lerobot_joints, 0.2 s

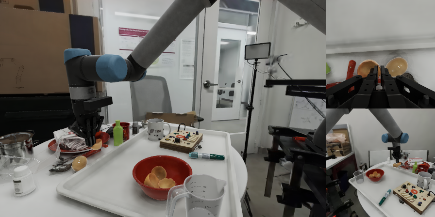R joints -180 -41 82 -132 -95 -179, 718 108 92, 1 -9 -100, 3 100 -8, 5. Camera 275 488 307, 39 -90 -18, -92 -40 1
{"j1.pos": -180.5, "j2.pos": -41.1, "j3.pos": 82.5, "j4.pos": -131.9, "j5.pos": -94.8, "j6.pos": -178.8, "grip.pos": 6}

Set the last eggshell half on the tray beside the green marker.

{"j1.pos": -180.3, "j2.pos": -46.9, "j3.pos": 91.9, "j4.pos": -135.9, "j5.pos": -94.8, "j6.pos": -185.6, "grip.pos": 0}
